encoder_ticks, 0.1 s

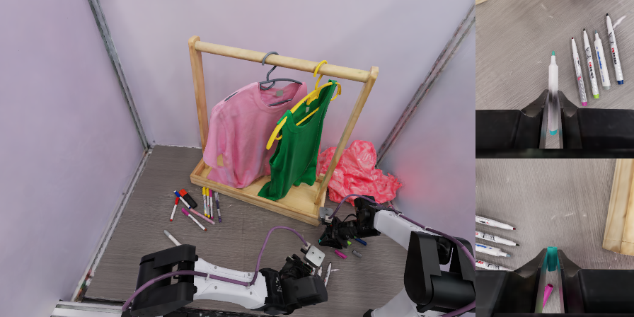R joints -5 96 53 -43 -47 -82, 286 -225 49, 10 73 -68, 99 -16 -2, 12. L joints -82 105 66 -13 -40 -29, 158 -101 82, 70 -37 -61, -55 -82 -13, 12. Camera -104 59 864, 68 4 -73, 7 -100 1
1987,3137,2652,1559,1509,1110,12,1115,3243,2796,1904,1595,1714,12

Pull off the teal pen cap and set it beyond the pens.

1922,3085,2563,1754,1505,1271,0,1119,3306,2834,1915,1604,1601,0
